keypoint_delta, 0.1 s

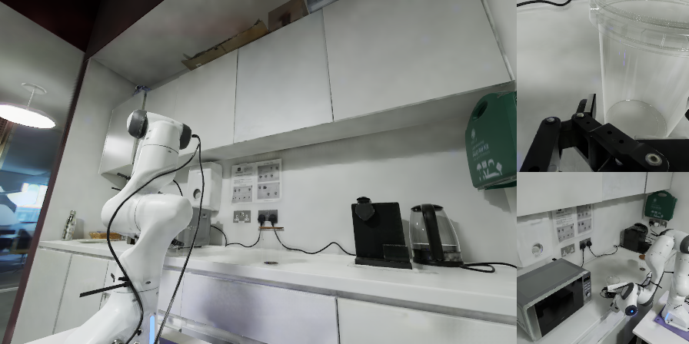R -364 85 1069, 84 34 42, 46 -3 -89, 88. Camera 530, 0 -26 96, 100 -2 0

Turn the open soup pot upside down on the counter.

R511509505495502502497509503
